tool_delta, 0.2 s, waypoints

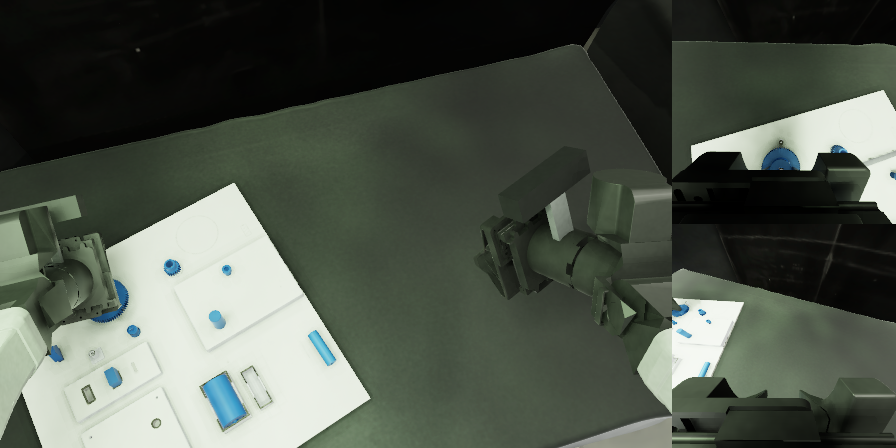R 195 620 258, -47 64 61, 80 0 60, 48. L -324 722 231, -14 85 51, 97 0 26, 30. Camera 754, 0 90 43, 100 0 0

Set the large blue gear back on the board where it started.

R500500500500500500499 L524501466499510501470
